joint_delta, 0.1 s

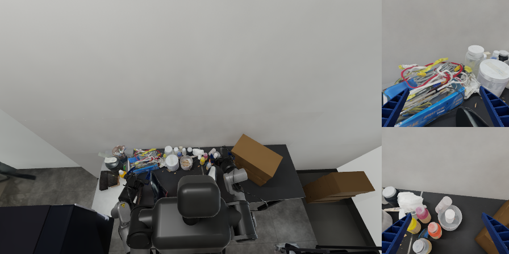R joints -5 -17 -3 -140 163 -81 96, 435 -223 199, 80 11 -59, 13 -99 -1, 102. L joints 29 9 30 -131 -98 -49 -31, 340 311 195, 92 -28 -26, -29 -96 0, 102. Camera -86 12 1352, 55 -3 -84, -4 -100 1

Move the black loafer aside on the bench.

R463469501495468429530460
